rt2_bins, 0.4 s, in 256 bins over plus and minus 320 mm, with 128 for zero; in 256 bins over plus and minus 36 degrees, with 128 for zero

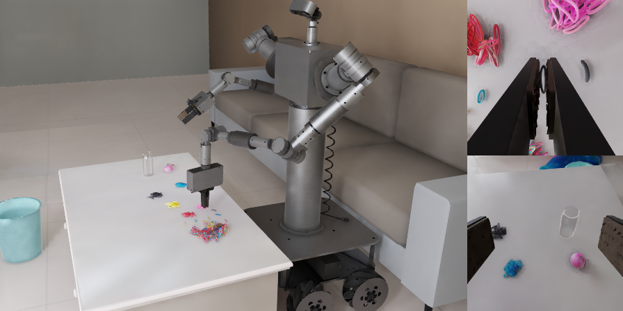R 377 -437 292, 80 1 -60, -2 -100 -4, 78. L 402 -16 41, 2 -3 -100, -95 -30 -1, 4. Camera 895 1678 897, -32 -88 -34, -94 34 0

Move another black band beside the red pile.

0 128 128 128 128 128 128 0 129 129 122 128 128 128 249
